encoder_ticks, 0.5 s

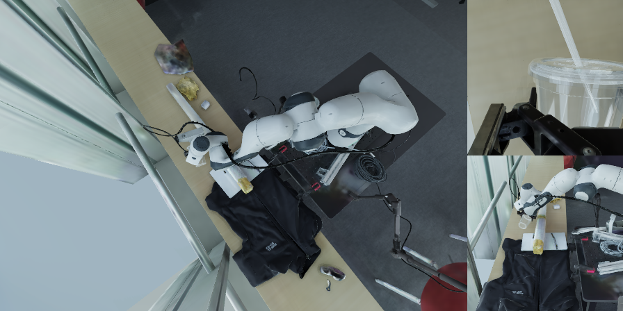R joints -16 77 -20 -58 8 148 -103, 690 -417 34, 9 -33 -94, -97 17 -16, 83. Camera 700 -8 1102, -16 -23 -96, -82 57 0
1866,2930,1822,1388,2143,3729,870,83

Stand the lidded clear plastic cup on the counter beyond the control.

1857,2953,1822,1432,2155,3715,860,83
